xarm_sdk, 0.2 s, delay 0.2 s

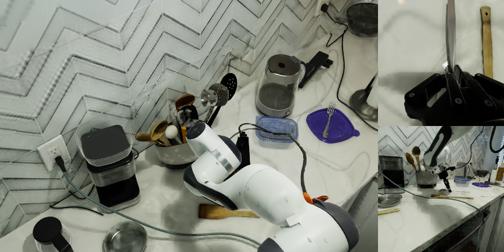R 581 -113 23, -26 -38 -89, -83 55 0, 11. Camera 29 422 1229, 56 -33 -76, -51 -86 0
arm.set_servo_cartesian([580.6, -112.9, 23.5, 179.7, -27.4, -123.5])
arm.set_gripper_position(106)

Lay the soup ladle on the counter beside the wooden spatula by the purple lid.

arm.set_servo_cartesian([578.8, -112.5, 24.8, 179.8, -27.5, -123.6])
arm.set_gripper_position(470)
